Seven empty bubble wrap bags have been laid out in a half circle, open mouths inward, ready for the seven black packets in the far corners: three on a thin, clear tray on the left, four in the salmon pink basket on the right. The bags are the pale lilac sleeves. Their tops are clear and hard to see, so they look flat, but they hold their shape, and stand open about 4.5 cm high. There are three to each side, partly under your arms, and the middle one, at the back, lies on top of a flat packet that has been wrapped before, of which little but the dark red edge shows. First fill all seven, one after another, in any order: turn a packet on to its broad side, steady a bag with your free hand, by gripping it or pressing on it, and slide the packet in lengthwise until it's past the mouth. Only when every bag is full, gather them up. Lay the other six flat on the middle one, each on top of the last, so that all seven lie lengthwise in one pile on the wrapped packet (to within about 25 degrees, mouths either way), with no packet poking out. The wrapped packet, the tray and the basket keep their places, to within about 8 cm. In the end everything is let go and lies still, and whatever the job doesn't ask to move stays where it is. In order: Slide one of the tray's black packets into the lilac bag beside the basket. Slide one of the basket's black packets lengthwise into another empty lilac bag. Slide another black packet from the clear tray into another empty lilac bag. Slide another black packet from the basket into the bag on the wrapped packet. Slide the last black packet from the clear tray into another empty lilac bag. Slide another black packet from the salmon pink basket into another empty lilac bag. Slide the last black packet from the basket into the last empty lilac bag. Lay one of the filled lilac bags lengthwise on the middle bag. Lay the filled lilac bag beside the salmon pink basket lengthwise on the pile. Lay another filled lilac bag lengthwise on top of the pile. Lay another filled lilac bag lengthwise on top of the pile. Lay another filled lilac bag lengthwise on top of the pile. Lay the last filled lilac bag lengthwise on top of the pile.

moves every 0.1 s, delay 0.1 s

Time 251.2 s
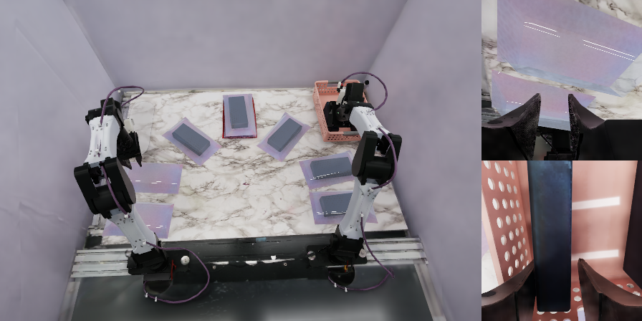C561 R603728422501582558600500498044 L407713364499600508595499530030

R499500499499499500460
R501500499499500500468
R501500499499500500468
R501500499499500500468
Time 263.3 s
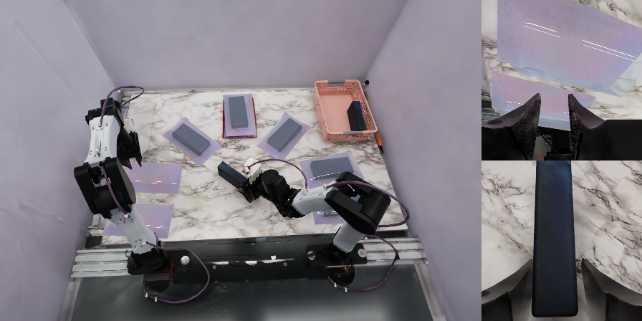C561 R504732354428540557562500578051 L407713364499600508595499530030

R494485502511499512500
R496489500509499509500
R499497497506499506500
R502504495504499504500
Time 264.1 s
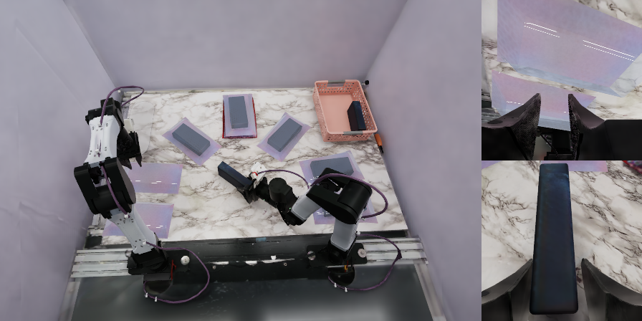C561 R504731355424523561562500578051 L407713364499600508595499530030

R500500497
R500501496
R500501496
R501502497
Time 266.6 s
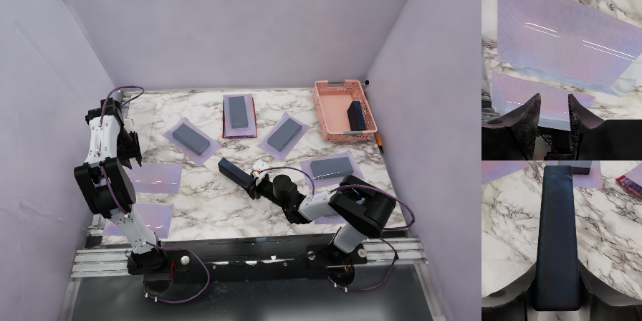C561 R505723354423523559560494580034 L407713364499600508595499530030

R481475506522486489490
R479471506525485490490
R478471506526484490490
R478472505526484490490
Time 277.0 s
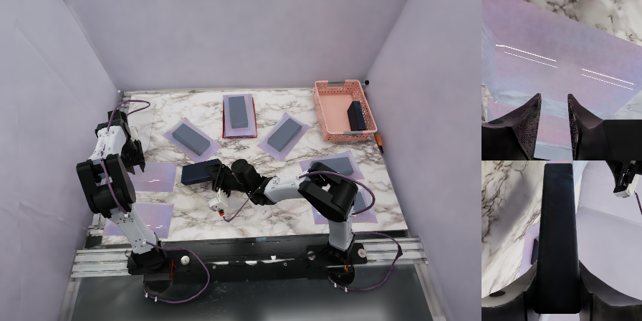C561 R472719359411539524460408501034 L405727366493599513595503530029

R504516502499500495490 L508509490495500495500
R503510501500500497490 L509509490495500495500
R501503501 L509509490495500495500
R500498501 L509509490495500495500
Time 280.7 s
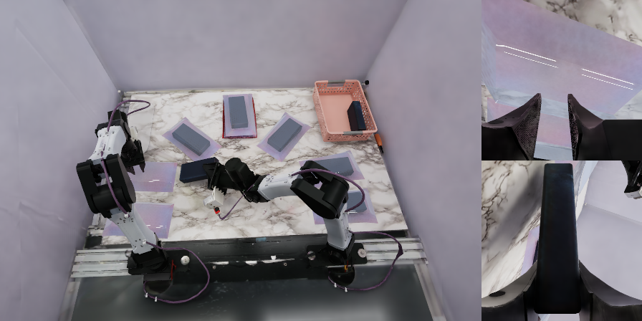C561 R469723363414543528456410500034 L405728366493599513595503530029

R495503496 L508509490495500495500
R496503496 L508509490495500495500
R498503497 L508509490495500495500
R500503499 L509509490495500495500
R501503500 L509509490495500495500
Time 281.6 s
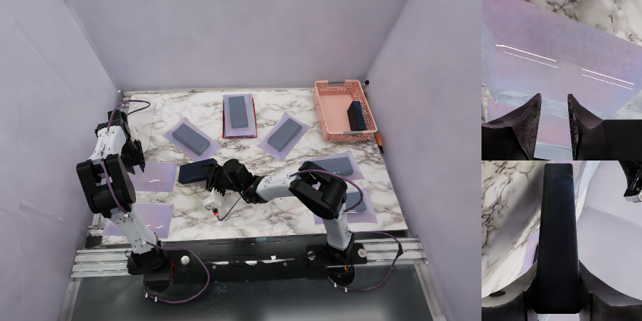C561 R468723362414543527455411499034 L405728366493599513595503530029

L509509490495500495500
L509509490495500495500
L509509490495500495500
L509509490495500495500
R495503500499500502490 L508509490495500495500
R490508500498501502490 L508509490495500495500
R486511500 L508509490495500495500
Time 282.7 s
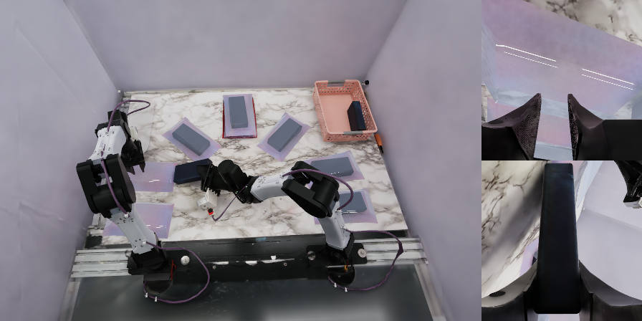C561 R462725363413542527456410498034 L405728366493599513595503530029

R489498500496501502490 L509509490495500495500
R490496498496500506490 L509509490495500495500
R491495495497499510490 L509509490495500495500
R492499495498499510490 L508509490495500495500
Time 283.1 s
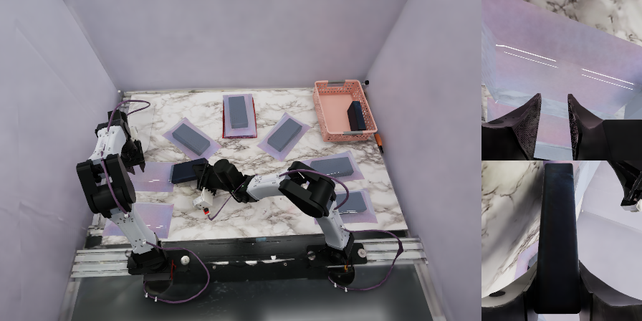C561 R459725363413541527457410499034 L405728366493599513595503530029

R492501495498499510490 L508509490495500495500
R493503496499500508490 L508509490495500495500
R494503497499500507490 L509509490495500495500
R494504498499500507490 L509509490495500495500
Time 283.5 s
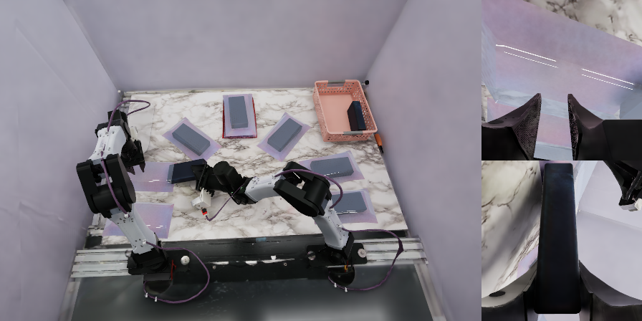C561 R457726363411536527462408499034 L405728366493599513595503530029

R496502498499500505490 L509509490495500495500
R497501498499500504490 L508509490495500495500
R498500497499500503490 L508509490495500495500
R498500497 L508509490495500495500
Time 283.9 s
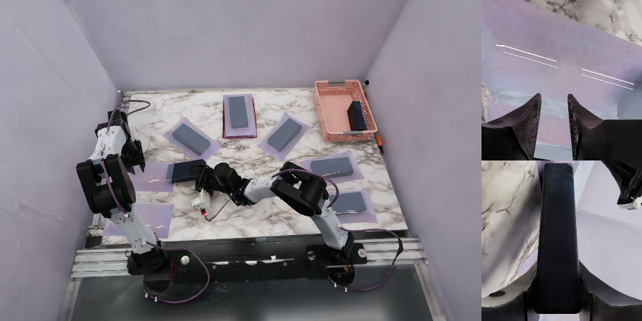C561 R456727364410534528465406499034 L405728366493599513595503530029

R498500497 L509509490495500495500
R498500497 L509509490495500495500
R499500497 L509509490495500495500
R499499497 L508509490495500495500
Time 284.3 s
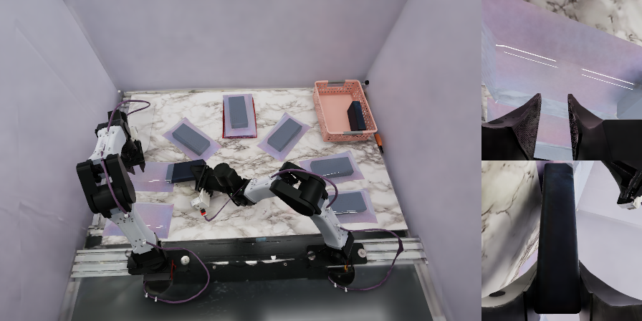C561 R456727364410533528466406500034 L405728366493599513595503530029

R500499497 L508509490495500495500
R500499498 L508509490495500495500
R500499498 L509509490495500495500
R500499498 L509509490495500495500
R500499498 L509509490495500495500
R500499498 L508509490495500495500
R500499498 L508509490495500495500
L508509490495500495500
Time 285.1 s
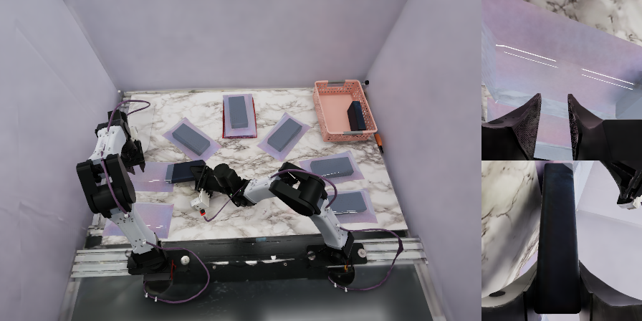C561 R456727363410532528466406501034 L405728366493599513595503530029

L509509490495500495500
L509509491495500495500
L509509491495500495500
L508509490495500495500
L508509490495500495500
R500499500500499500540 L508509490495500495500
R500499500500499500540 L509509490495500495500
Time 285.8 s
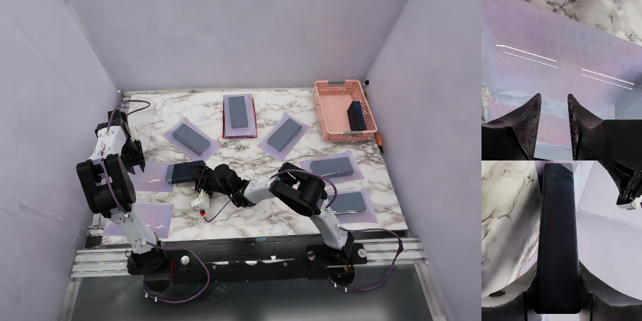C561 R456727363409532528467406501034 L405728366493599513595503530029

R500499500500500500540 L509509490495500495500
R502504501499500498515 L509509490495500495500
R503506502499501497511 L508509490495500495500
R504506502499501497506 L508509490495500495500
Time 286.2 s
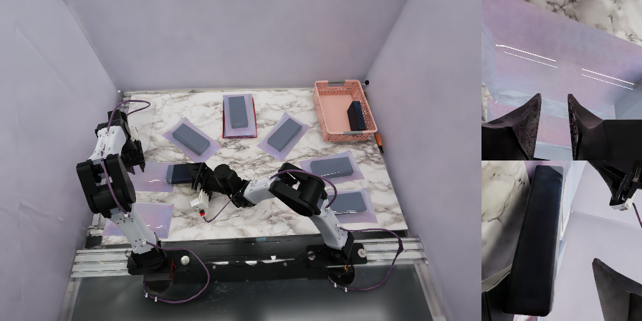C561 R455725362408529527469405499080 L405728366493599513595503530029

R504506502499501497500 L508509490495500495500
R504506502499501497500 L509509490495500495500
R503506501499501497500 L509509490495500495500
R503510500498500489500 L509509490495500495500
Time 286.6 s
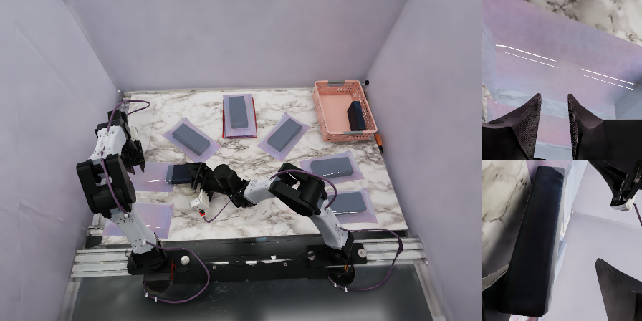C561 R455726362408530527469405499084 L405728366493599513595503530029

R503514500498500481500 L508509490495500495500
R501513501499500476500 L508509490495500495500
R499508502501501474500 L509509490495500495500
R500515501500501472500 L509509491495500495500
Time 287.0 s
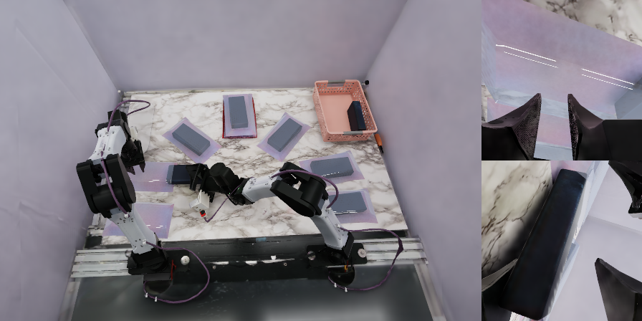C561 R455730362413543525456410502083 L405728366493599513595503530029

R502523499500501471500 L509509490495500495500
R500518499500500474500 L508509490495500495500
R497514500501499477500 L508509490495500495500
R504505503502499486500 L508509490495500495500
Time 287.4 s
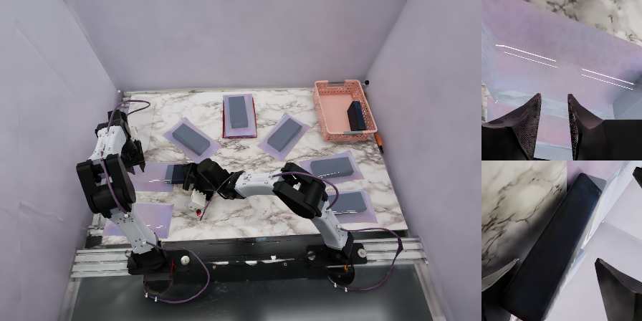C561 R453731362424560525438421503083 L405728366493599513595503530029

R514499506502499495500 L509509490495500495500
R525502504502499497500 L509509490495500495500
R528499502 L509509490495500495500
R528494503502499501500 L508509490495500495500
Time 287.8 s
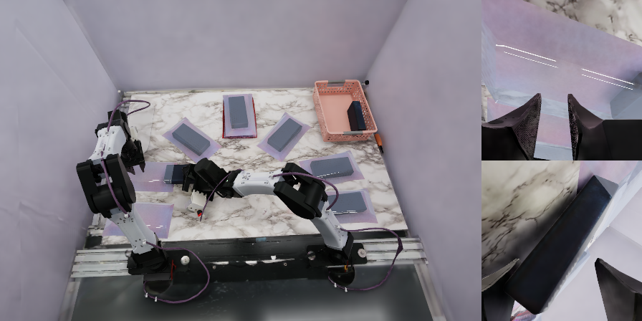C561 R456732362429565525433426501083 L405728366493599513595503530029

R524492504502499502500 L508509490495500495500
R526488502502499508500 L508509490495500495500
R528483502502498512500 L509509491495500495500
R527480502502498520485 L509509490495500495500
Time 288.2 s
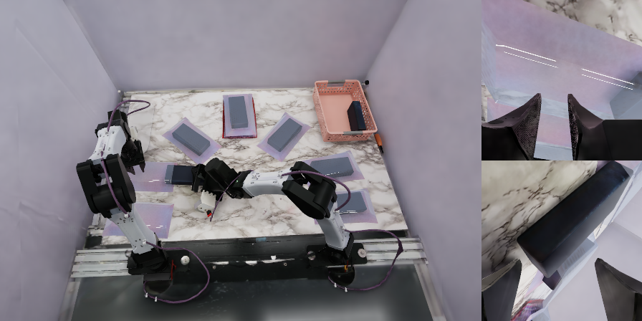C561 R464732361428565525434425501083 L405728366493599513595503530029

R522478504502499526485 L509509490495500495500
R518484505503500526473 L508509490495500495500
R514488504503500523484 L508509490495500495500
R512488504503500519489 L508509490495500495500
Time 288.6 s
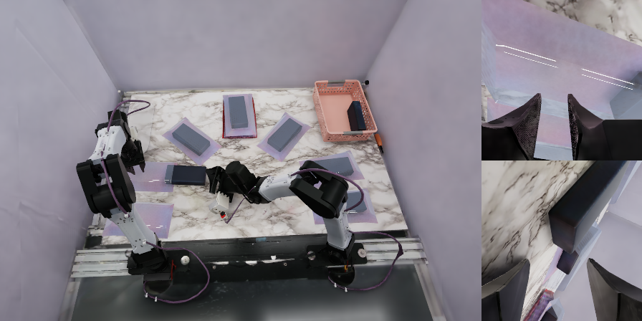C561 R475733361419554525445416502059 L405728366493599513595503530029

R508488505503500516500 L509509490495500495500
R498490505502500512500 L509509490495500495500
R491493504502500508500 L509509490495500495500
R487498503501500505500 L508509490495500495500
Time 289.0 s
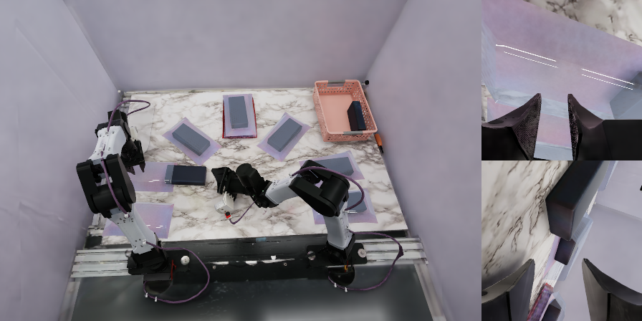C561 R478730362414543527456410500053 L405728366493599513595503530029

R489503502 L508509490495500495500
R488503504 L508509490495500495500
R486500503 L509509490495500495500
R484499504 L509509491495500495500
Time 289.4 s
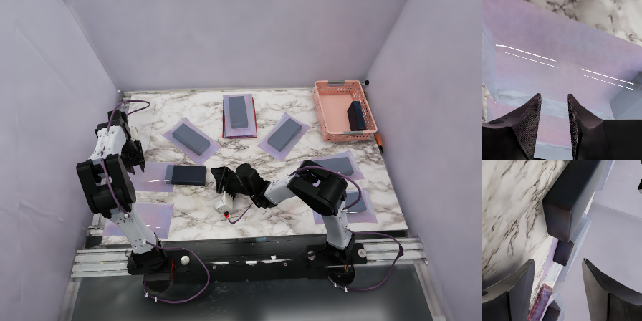C561 R476731362413541527457410500053 L405728366493599513595503530029

R484502503 L509509491495500495500
R487504504 L508509490495500495500
R491504504 L508509490495500495500
R494503505 L508509490495500495500
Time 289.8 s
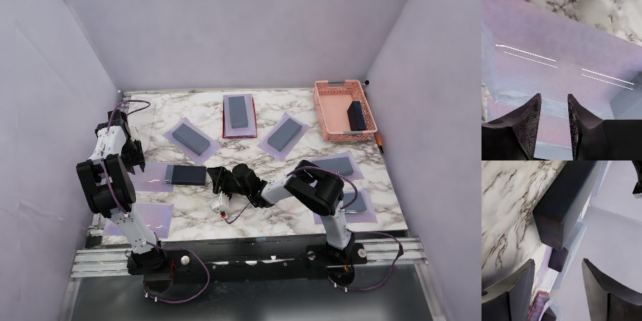C561 R473730362412540526458409500053 L405728366493599513595503530029

R495502505 L509509490495500495500
R495502505 L509509490495500495500
R495502505 L509509490495500495500
R496502504 L508509490495500495500
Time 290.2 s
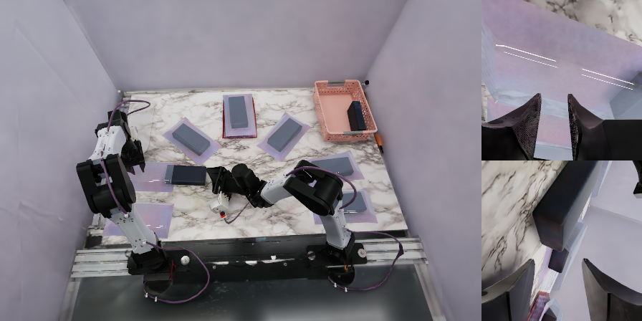C561 R473731362412540527458409500053 L405728366493599513595503530029

R498501502 L508509490495500495500
L508509490495500495500
R499497501 L509509490495500495500
R499498500 L509509491495500495500
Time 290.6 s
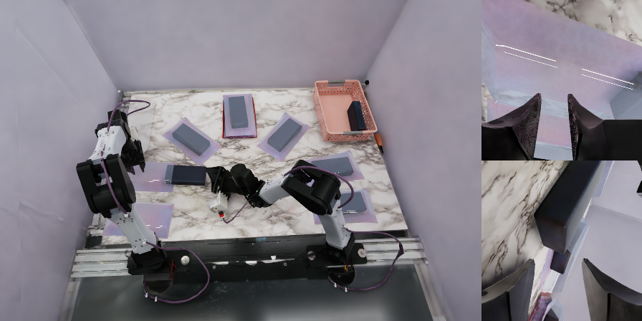C561 R472732363413540527458409501053 L405728366493599513595503530029

L509509490495500495500
L508509490495500495500
L508509490495500495500
L508509490495500495500
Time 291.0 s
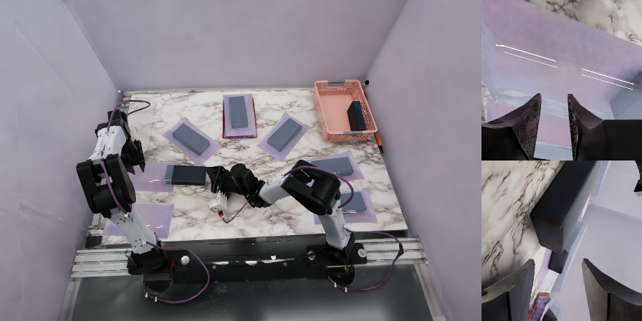C561 R472731363412539528459409500053 L405728366493599513595503530029

L509509490495500495500
R488501498498496501500 L509509490495500495500
R477502497496493502500 L509509490495500495500
R467501497495490504500 L508509490495500495500
R464502493493487505500 L508509490495500495500
R466505491492485504500 L508509490495500495500
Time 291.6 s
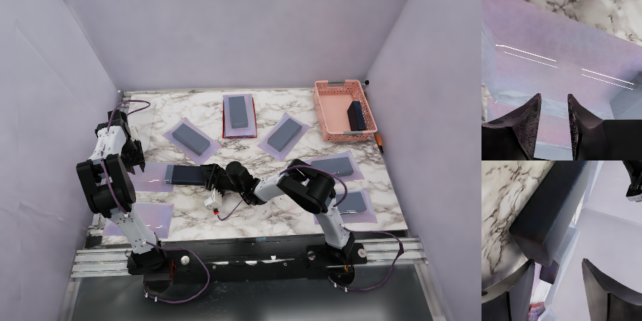C561 R465729364410535524463407499053 L405728366493599513595503530029

R466506490492484504500 L509509491495500495500
R465505490492483504500 L509509490495500495500
R466505490492483504500 L509509490495500495500
R466505490492483504500 L508509490495500495500
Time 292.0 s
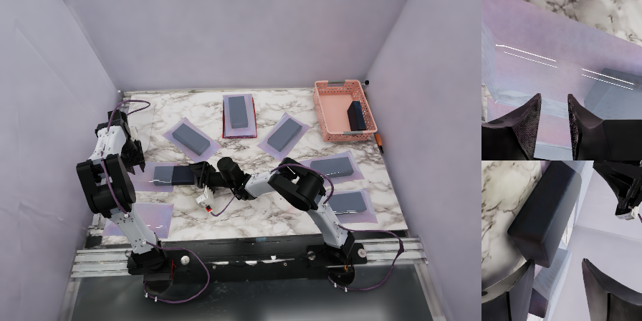C561 R454729365405530513470405498053 L405728366493599513595503530029

R467506491493483503500 L508509490495500495500
R468507491493484503500 L508509490495500495500
R468507491493484502500 L509509490495500495500
R471508491493485502500 L509509491495500495500
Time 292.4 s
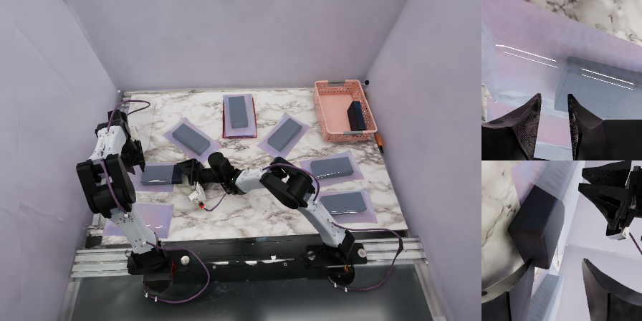C561 R442728365403523500477403498053 L405728366493599513595503530029

R474509492493486501500 L509509490495500495500
R479510492494488500500 L508509490495500495500
R483510491495491498500 L508509490495500495500
R487509491495493497500 L508509490495500495500
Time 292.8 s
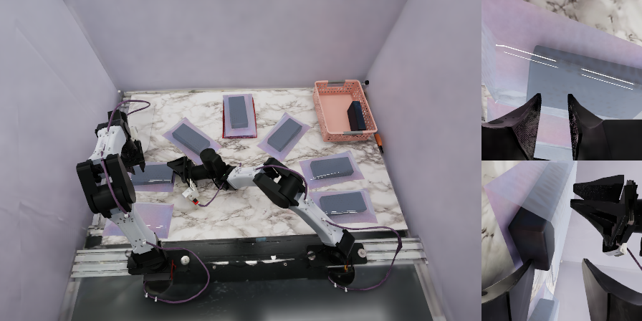C561 R434728366402518490482402498053 L405728366493599513595503530029

R489508491496495497500 L509509491495500495500
R490507491496496497500 L509509490495500495500
R491508492497496497500 L509509490495500495500
R491508493497497497500 L508509490495500495500
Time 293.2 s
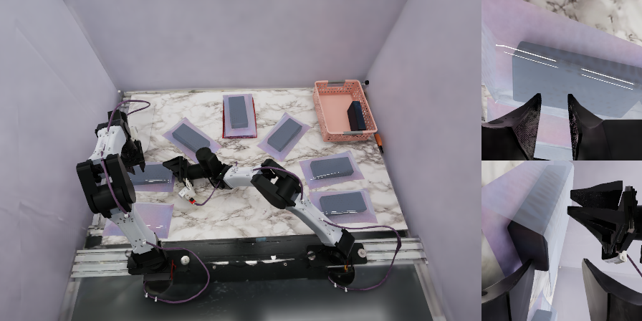C561 R430728366402517488483401498053 L405728366493599513595503530029

R491508495497497497500 L508509490495500495500
R494509495497498497500 L508509490495500495500
R497509495497498496500 L509509490495500495500
R499509494497498497500 L509509490495500495500
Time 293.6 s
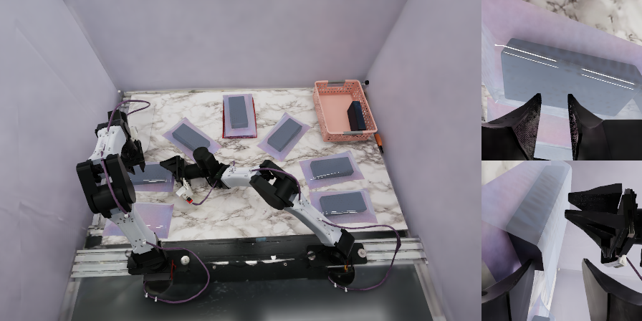C561 R428728366402516487484401498053 L405727366493599513595503530029

R499509494497498497500 L509509491495500495500
R499509494497498497500 L508509490495500495500
R499509494497498497500 L508509490495500495500
R499509494498498497500 L508509490495500495500
R499509494498498497500 L509509491495500495500
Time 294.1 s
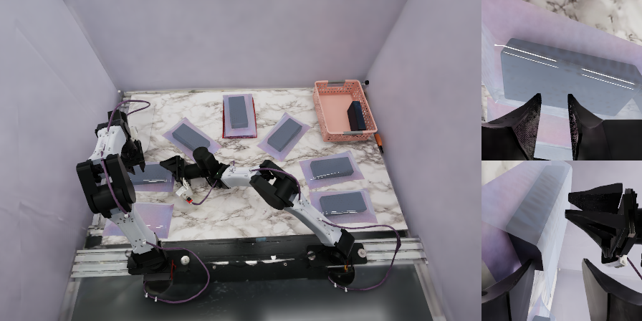C561 R428728366402517487483401498053 L405727366493599513595503530029

R499509494498498497500 L509509491495500495500
R514509493498498497500 L509509491495500495500
R529509493498498497500 L508509490495500495500
R544509492498498497500 L508509490495500495500
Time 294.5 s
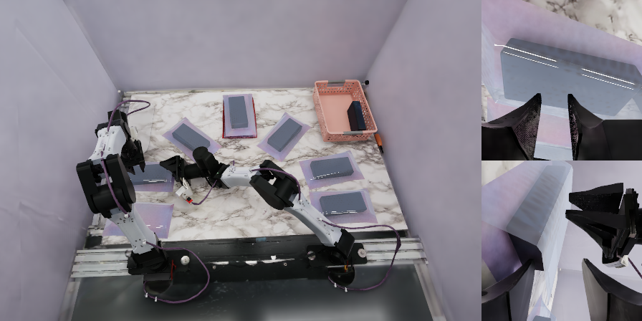C561 R428729365402518487482402499053 L405727366493599513595503530029

R540497496 L508509490495500495500
R542490501 L508509490495500495500
R544483506 L508509491495500495500
R550477505 L509509490495500495500
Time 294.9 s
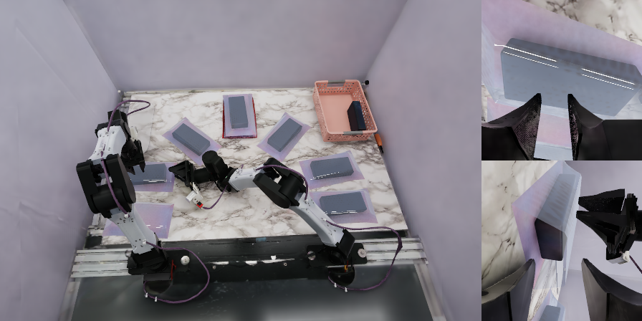C561 R438731362403519484481402499052 L405727366493599513595503530029

R539476505 L509509491495500495500
R535465507499502503500 L509509491495500495500
R533456507499504505500 L508509490495500495500
R539451505497505505500 L508509490495500495500
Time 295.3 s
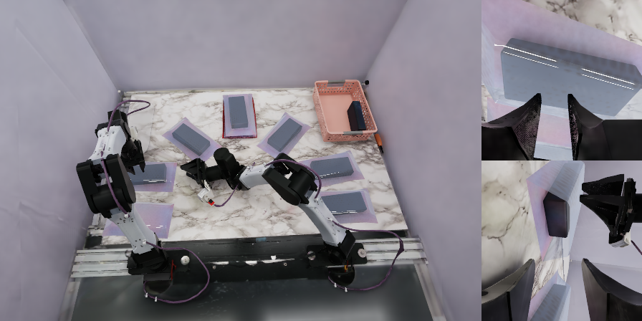C561 R449729363403522486478403504052 L405727366493599513595503530029

R544451511495510507500 L508509490495500495500
R548456516493513509500 L508509491495500495500
R544468516492513508500 L509509491495500495500
R546477518490516507500 L509509491495500495500
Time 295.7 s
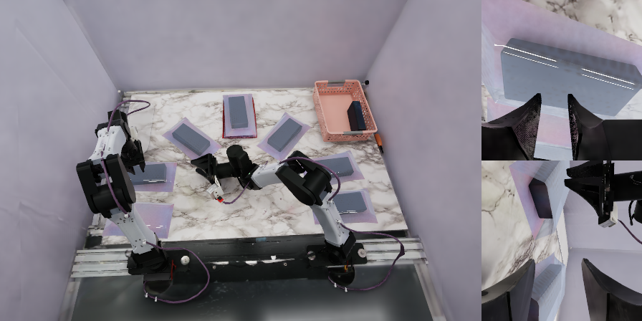C561 R460721364402518491481403512052 L405727366493599513595503530029

R547478520490517507500 L508509491495500495500
R544475518492517507500 L508509490495500495500
R546470520492518509500 L508509490495500495500
R548469521492519509500 L508509491495500495500
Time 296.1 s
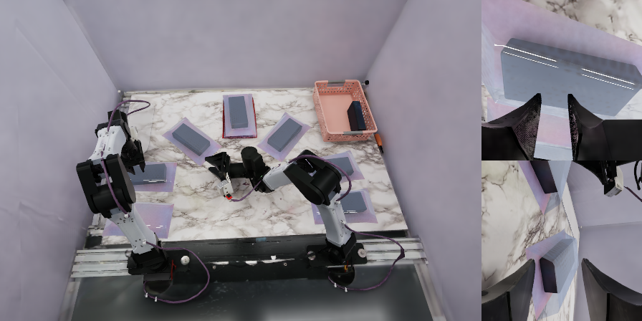C561 R471721368401516503485405527052 L405727366493599513595503530029

R545473518492517508500 L509509491495500495500
R547475519492518508500 L509509491495500495500
R548475519491518508500 L509509490495500495500
R546479516492517507500 L508509490495500495500
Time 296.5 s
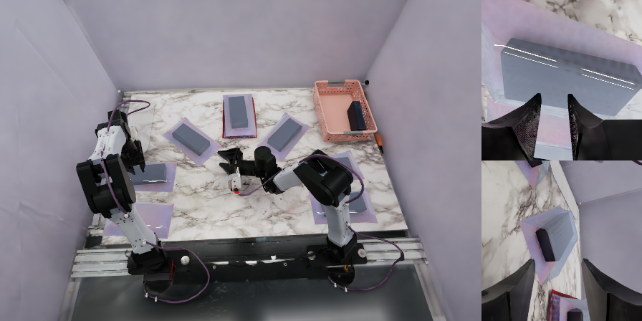C561 R483718372402513516494408538052 L405727366493599513595503530029

R548478517491518507500 L508509490495500495500
R550478518491519508500 L508509490495500495500
R546481514492517507500 L508509490495500495500
R549482515491518507500 L508509490495500495500
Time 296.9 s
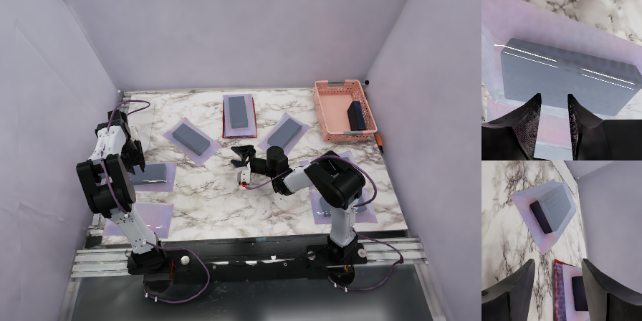C561 R494716376405512529504413549052 L405727366493599513595503530029

R550482515491518507500 L509509491495500495500
R547484513491516506500 L509509491495500495500
R550484514491517506500 L509509491495500495500
R551487513489518505500 L508509490495500495500
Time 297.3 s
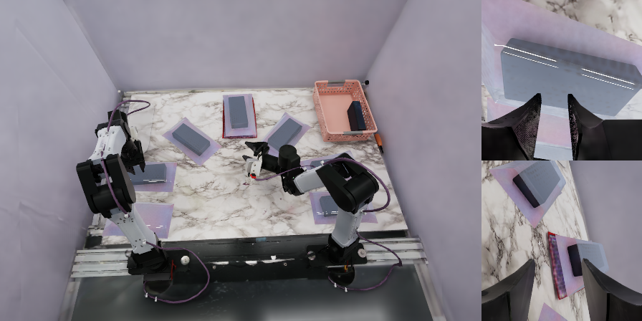C561 R506713381410510542516418555052 L405727366493599513595503530029

R547493510488516504500 L508509490495500495500
R550496510487517504500 L508509490495500495500
R551498509486518504500 L509509491495500495500
R548502507486516503500 L509509491495500495500
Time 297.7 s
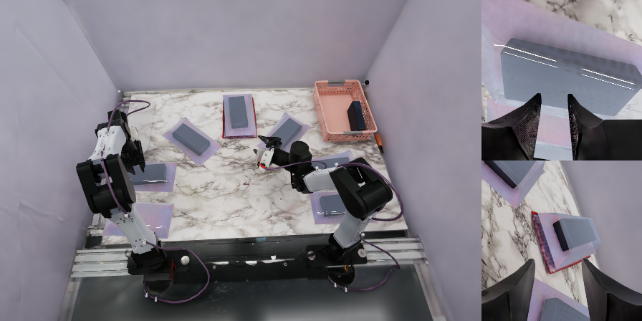C561 R518709385416510553528424559052 L405727366493599513595503530029

R550501507486517503500 L508509490495500495500
R551500508485517503500 L508509490495500495500
R548503505486516503500 L508509490495500495500
R550503505485517503500 L509509491495500495500
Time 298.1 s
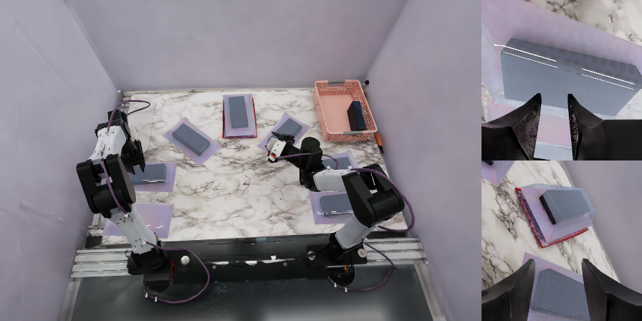C561 R530708390424514564540433562052 L405727366493599513595503530029

R550503506485517504500 L508509491495500495500
R546504505486516503500 L508509490495500495500
R549500507486517504500 L508509490495500495500
R549496508486517504500 L509509491495500495500
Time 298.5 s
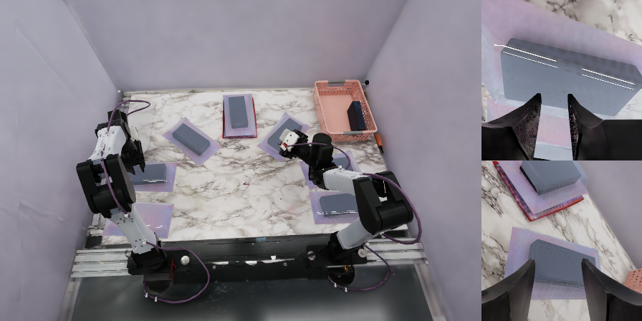C561 R543709392434521572552443564052 L405727366493599513595503530029

R544491509489515504500 L509509491495500495500
R547489510489516504500 L509509491495500495500
R547491509488517504500 L508509490495500495500
R544493507489515503500 L508509490495500495500
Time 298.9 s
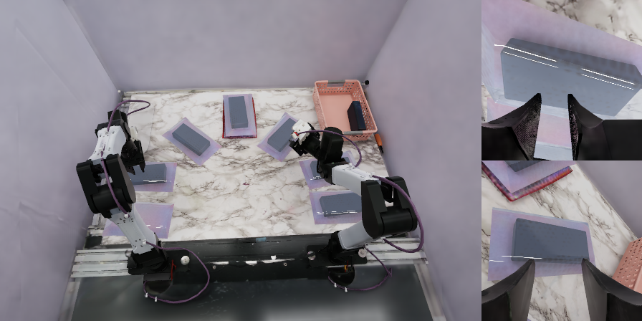C561 R555709396443528578563453562052 L405727366493599513595503530029

R547492507488517503500 L508509490495500495500
R548492506488517504500 L509509491495500495500
R544492505489516503500 L509509491495500495500
R547491506489516504500 L508509490495500495500
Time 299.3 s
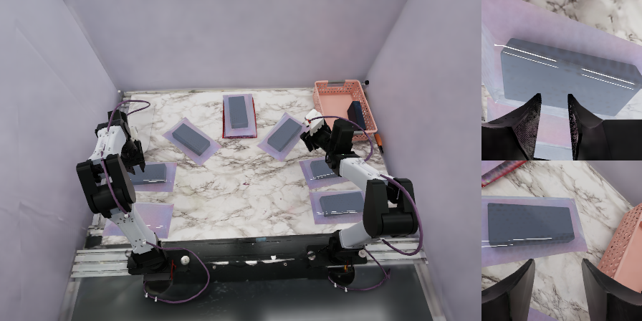C561 R567707400454536581573463557052 L405727366493599513595503530029

R547494505487516504500 L508509490495500495500
R544496505488515503500 L508509490495500495500
R545500505487516503500 L507494492496500496500
R544506503485516503500 L506479493497500496500
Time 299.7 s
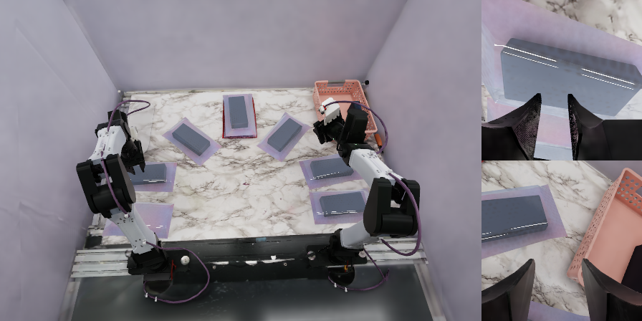C561 R579703403464541584582470549052 L405727366493599513595503530029

R543508502484515504500 L505469495498500497500
R547504503485516504500 L502455495
R548503503484517504500 L498445497503500501500
R544504501485516504500 L497446494503500502500
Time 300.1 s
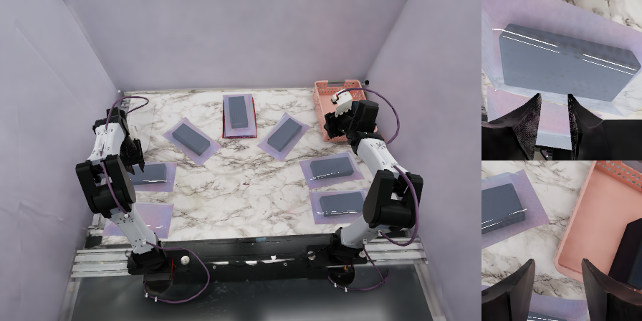C561 R591703407474550583589479540052 L406723364496600509595501530029

R545504501485516504500 L496456477503499501500
R546506499484516504500 L495465463503498501500
R544505499485516504500 L494473457502497501500
R545504499485516504500 L493483451501497500500
